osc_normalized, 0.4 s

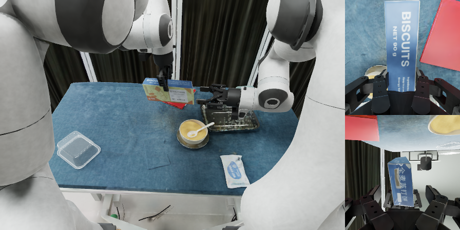R 511 -117 166, 26 96 -14, -97 26 1, 76. L 550 21 185, -4 -13 -99, 96 -26 0, 37. Camera -129 4 686, 71 -1 -71, 1 -100 2

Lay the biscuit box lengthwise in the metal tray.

[0.044, 0.114, 0.000, -0.030, -0.148, 0.028, -0.79, 0.000, 0.000, 0.000, 0.000, 0.000, 0.000, 1.00]
